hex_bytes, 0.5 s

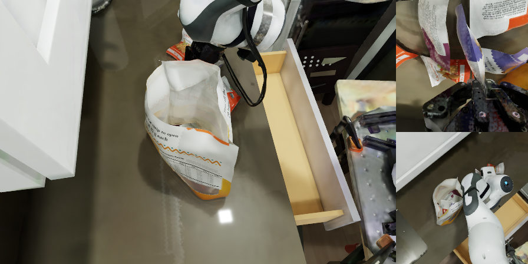R -28 580 432, -39 91 -14, 33 -1 -94, 5. Camera 630, 0 89 45, 100 0 0

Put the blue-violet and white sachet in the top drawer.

8318314ED809814802FE9
